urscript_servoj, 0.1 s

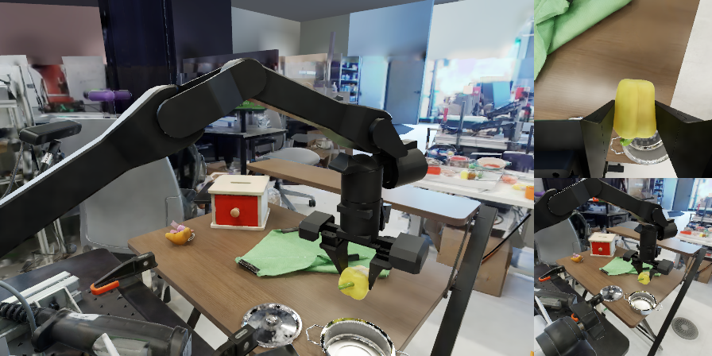R joints -17 149 129 -65 -2 -26, 496 -146 74, 9 1 -100, 16 -99 0, 36. Camera 89 -367 368, 66 70 -28, 73 -69 0
servoj([-0.2991, 2.5969, 2.2461, -1.1302, -0.0419, -0.4604])
rq_move(148)

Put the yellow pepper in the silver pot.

servoj([-0.3892, 2.4795, 2.0302, -1.0747, -0.0149, -0.4890])
rq_move(178)
